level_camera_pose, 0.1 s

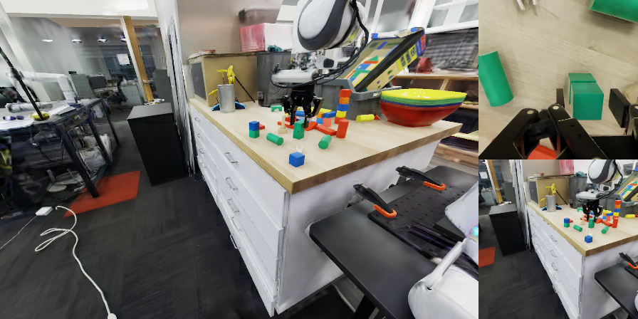R 204 195 610, 0 100 0, -67 0 74, 50. Camera 249, -3 47 88, 100 6 0
R551549402500600500433500574050

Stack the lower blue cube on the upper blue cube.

R551549402501600500433500574057
